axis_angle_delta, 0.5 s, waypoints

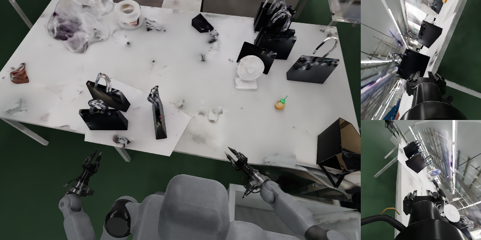R 426 -195 94, 66 72 -21, 51 -22 83, 38. L 291 518 61, 99 -9 -13, -16 -41 -90, 35. Camera -3 -5 1269, 43 8 -90, 19 -98 0

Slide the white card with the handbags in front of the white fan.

right position: -8.2 18.1 -7.0; rotation: -0.29 -0.89 0.36 28.7; gripper: 3.8
left position: 1.0 1.7 -3.0; rotation: 0.93 -0.36 0.08 17.8; gripper: 3.5
